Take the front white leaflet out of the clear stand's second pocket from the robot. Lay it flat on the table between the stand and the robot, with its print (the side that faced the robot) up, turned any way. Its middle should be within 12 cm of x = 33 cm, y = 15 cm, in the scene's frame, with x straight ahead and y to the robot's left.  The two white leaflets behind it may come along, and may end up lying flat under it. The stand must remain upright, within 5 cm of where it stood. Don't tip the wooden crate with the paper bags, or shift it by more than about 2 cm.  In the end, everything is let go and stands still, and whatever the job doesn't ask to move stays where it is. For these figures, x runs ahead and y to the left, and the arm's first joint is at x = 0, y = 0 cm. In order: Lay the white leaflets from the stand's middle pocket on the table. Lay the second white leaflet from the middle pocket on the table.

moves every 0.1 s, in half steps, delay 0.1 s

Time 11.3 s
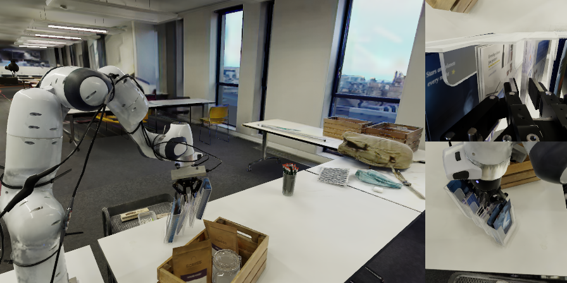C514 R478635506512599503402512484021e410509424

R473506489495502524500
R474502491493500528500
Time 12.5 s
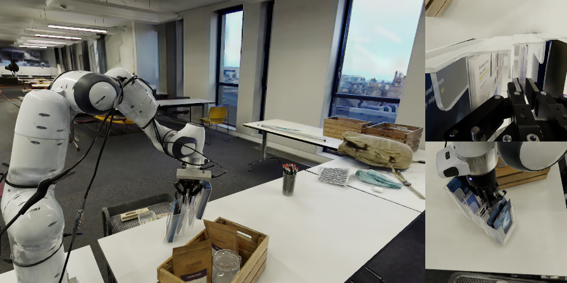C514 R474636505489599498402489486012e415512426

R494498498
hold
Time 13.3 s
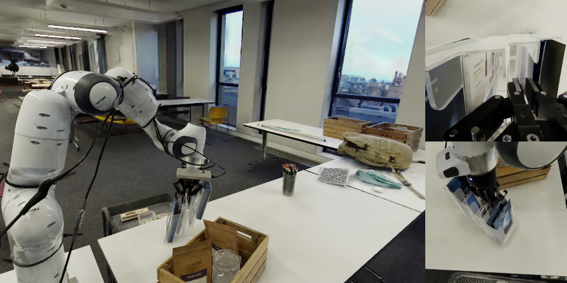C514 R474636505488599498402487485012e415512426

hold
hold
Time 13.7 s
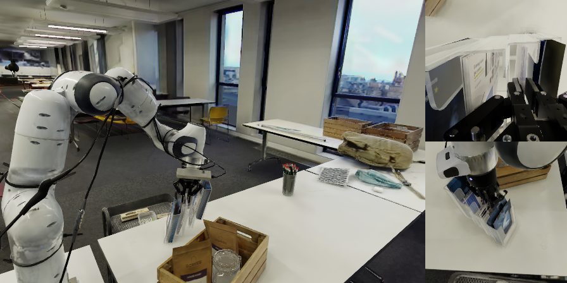C514 R474636505488599498402487485012e415512426

hold
hold
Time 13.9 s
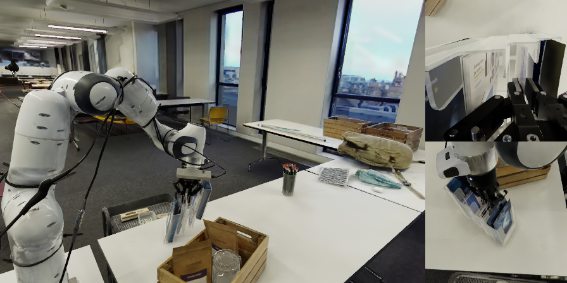C514 R474636505488599498402487485012e415512426

hold
hold
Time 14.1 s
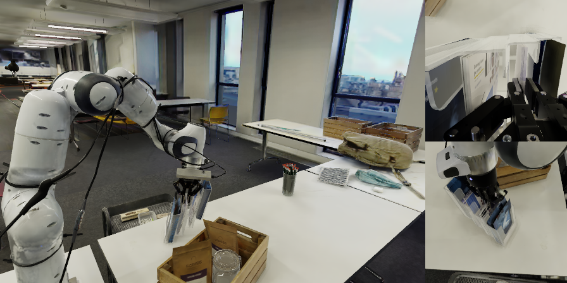C514 R474636505488599498402487485012e415512426

hold
hold
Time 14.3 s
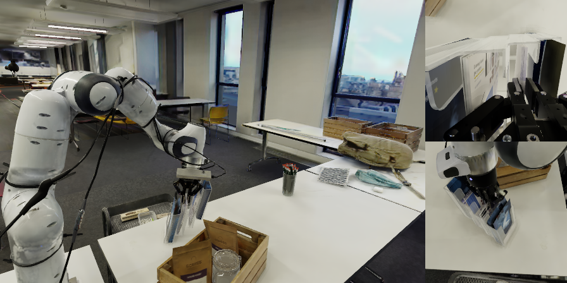C514 R474636505488599498402487485012e415512426

R500500500500500498487
R500500500500500498487
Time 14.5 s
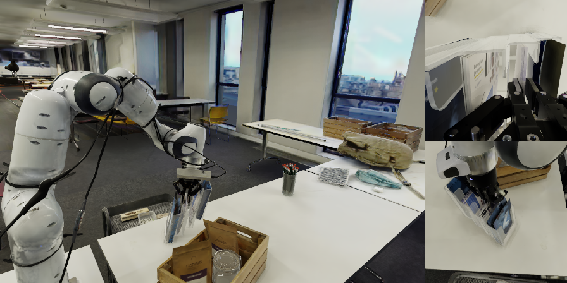C514 R474636505488599498402487485009e415512426

R500500500500500498491
hold
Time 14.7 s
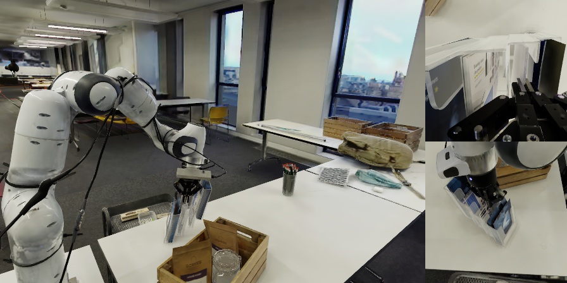C514 R474636505488599498402488485003e415512426

hold
hold
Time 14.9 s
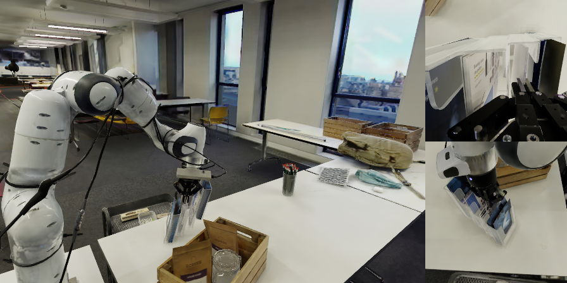C514 R474636505488599498402488485003e415512426

hold
hold
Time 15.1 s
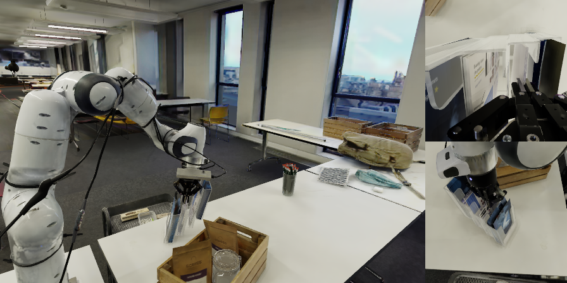C514 R474636505488599498402488485003e415512426

hold
hold
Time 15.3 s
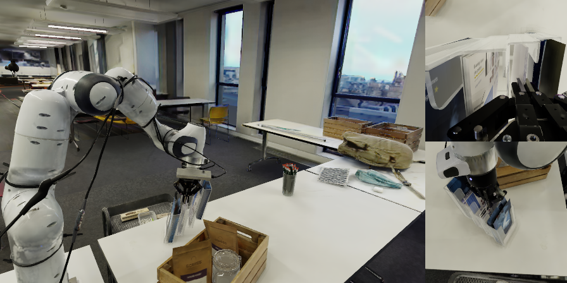C514 R473636505488599498402488485003e415512426

R506480500
R510460502
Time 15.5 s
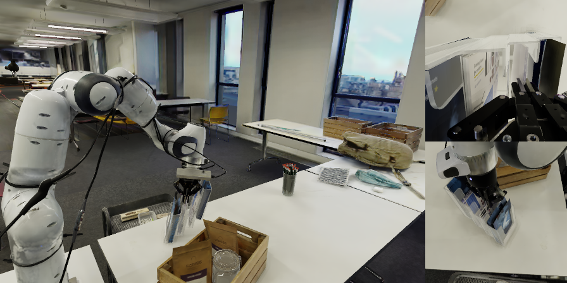C514 R473636505488599498402488485003e415512426

R518418503
R526378503
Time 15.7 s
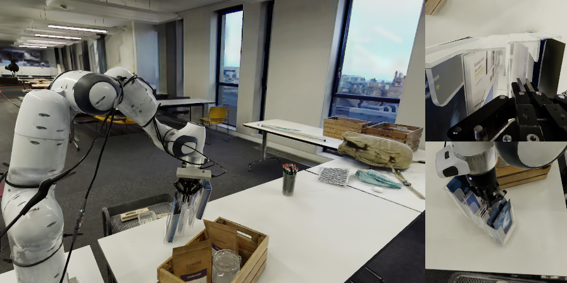C514 R474633505488599499402488485003e414511425

R534344502
R540326500
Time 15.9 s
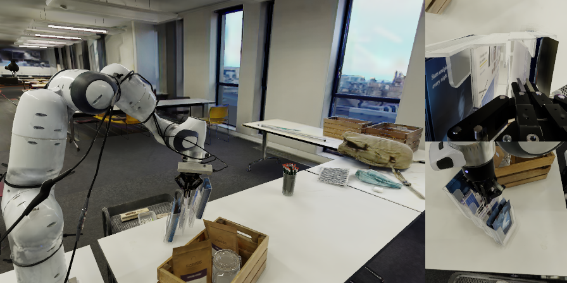C514 R476624506489599499402489485003e412510423

R542322498
R542326498
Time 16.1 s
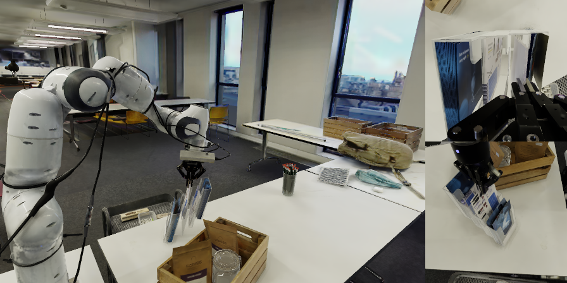C514 R478611507489599499402489485003e411509421

R530380497
R520432495
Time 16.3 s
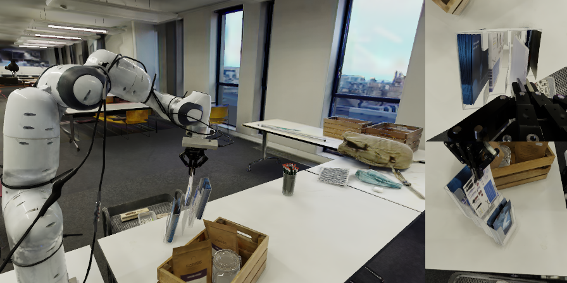C514 R481599507490599500402490485002e409508420

R512476493
R510496492
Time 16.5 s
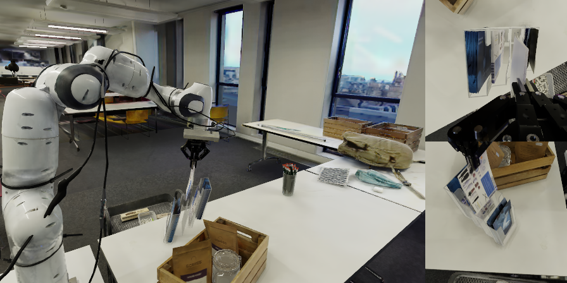C514 R481596507490599500402490485002e409508420

R510500492
R510498492
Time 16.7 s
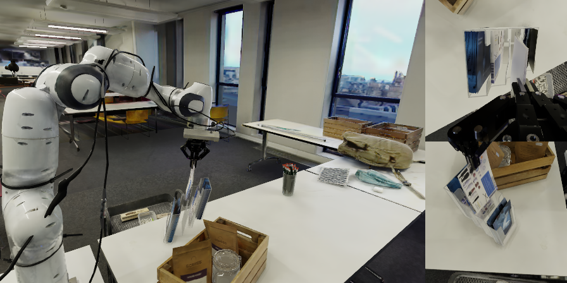C514 R481596507489599499402489485003e409508420

R510498494
R510498498
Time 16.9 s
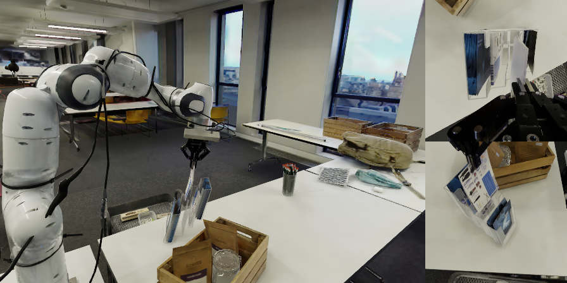C514 R482596506489599499402489486003e410508420

R506498500
hold
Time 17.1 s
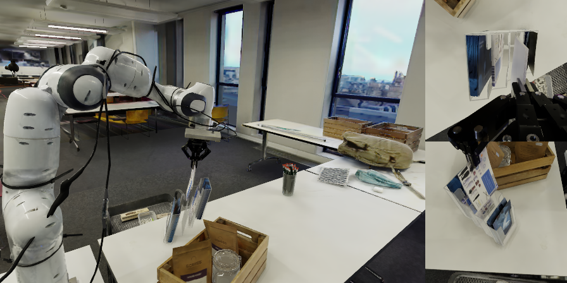C514 R482596506488599498402488486002e410508420

hold
hold
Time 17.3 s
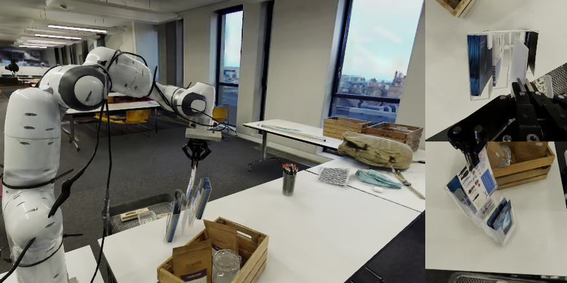C514 R483596506488599498402488485002e411508421

hold
hold
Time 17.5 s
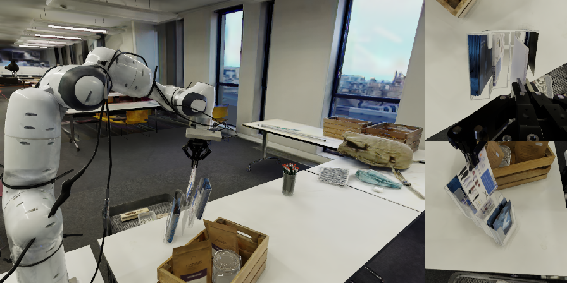C514 R483596506488599498402488485002e411509421

hold
hold
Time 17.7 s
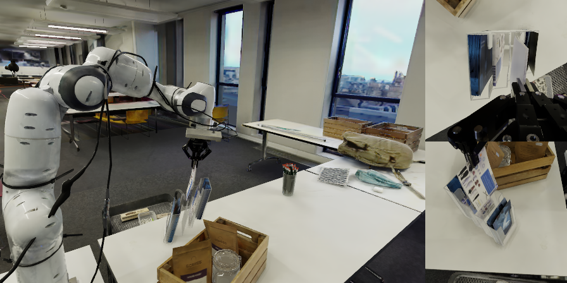C514 R483596506488599498402488485003e411509421

hold
hold
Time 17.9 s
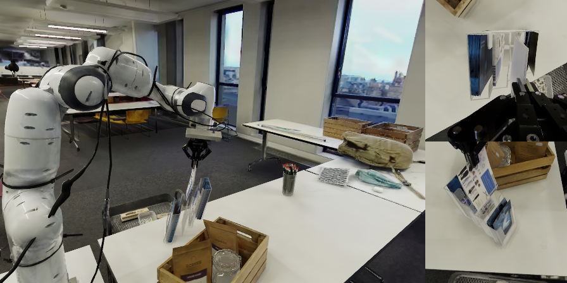C514 R483596506488599498402488485003e411509421

hold
hold
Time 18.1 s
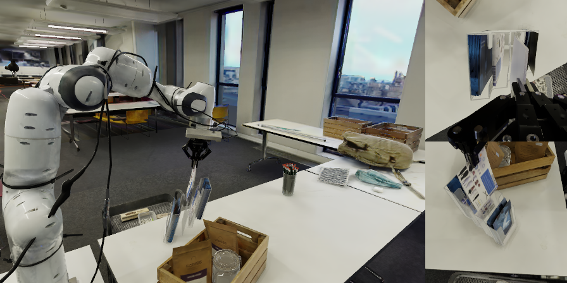C514 R483596506488599498402488485003e411509421

hold
hold
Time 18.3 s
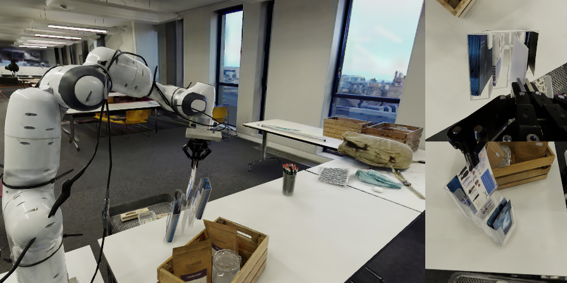C514 R483596506488599498402488485002e411509421

hold
hold
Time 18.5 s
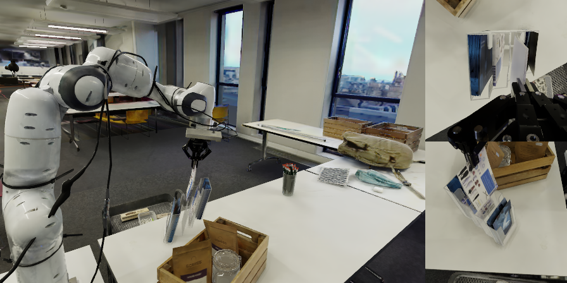C514 R483596506488599498402488485003e411509421

hold
hold
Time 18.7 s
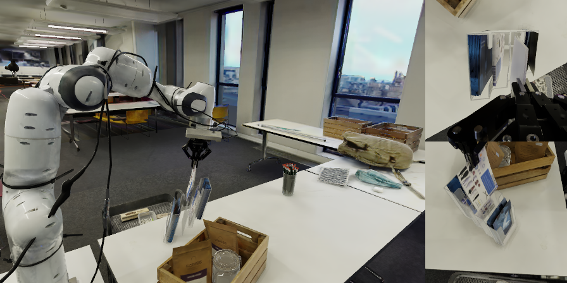C514 R483596506488599498402488485002e411509421

hold
hold
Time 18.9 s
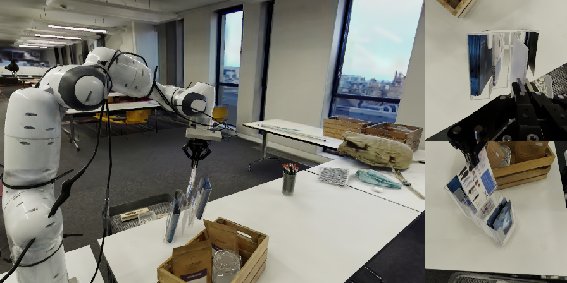C514 R483596506488599498402488485003e411509421

hold
hold
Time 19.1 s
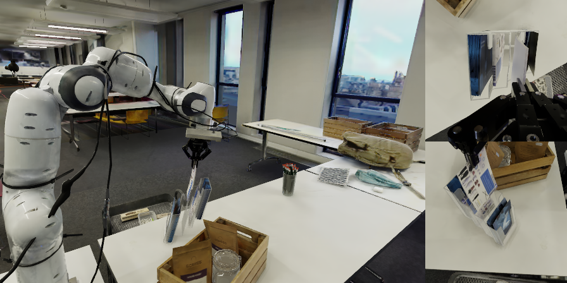C514 R483596506488599498402488485002e411509421

hold
hold
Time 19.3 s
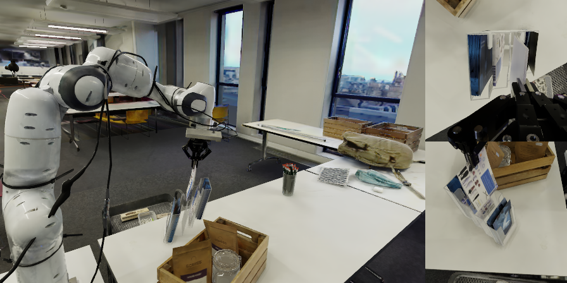C514 R483596506488599498402488485003e411509421

hold
hold
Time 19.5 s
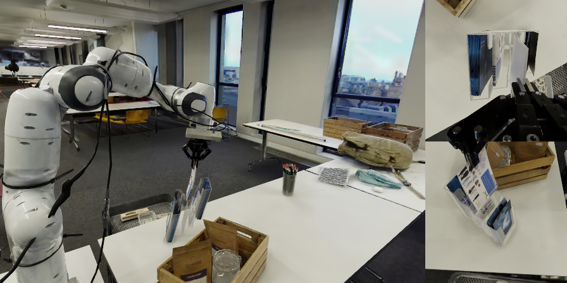C514 R483596506488599498402488485003e411509421

hold
hold
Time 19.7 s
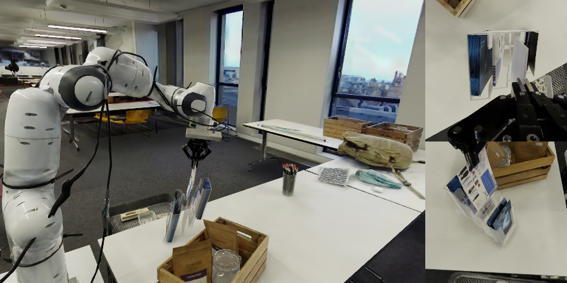C514 R483596506488599498402488485002e411508421

hold
hold
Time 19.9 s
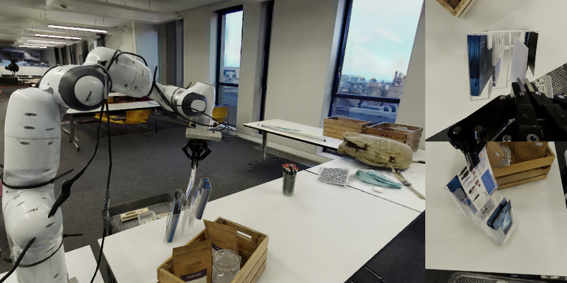C514 R482596506488599498402488485003e411508420

hold
hold
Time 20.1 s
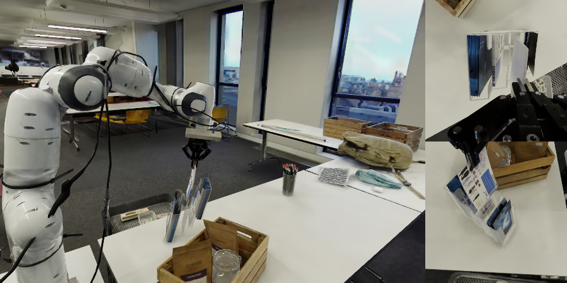C514 R482596506488599498402488485002e410508420

hold
hold
